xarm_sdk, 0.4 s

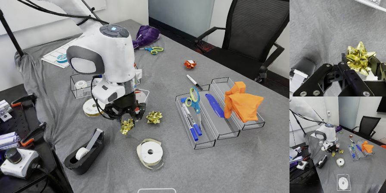R 453 -324 67, -2 0 -100, 80 -60 -1, 43. Camera 268 -727 592, 41 62 -67, 81 -58 -4
arm.set_servo_cartesian([453.0, -323.8, 67.3, -179.3, 0.6, 53.4])
arm.set_gripper_position(412)

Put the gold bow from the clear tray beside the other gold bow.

arm.set_servo_cartesian([467.5, -328.6, 33.6, -179.6, -0.1, 53.3])
arm.set_gripper_position(35)
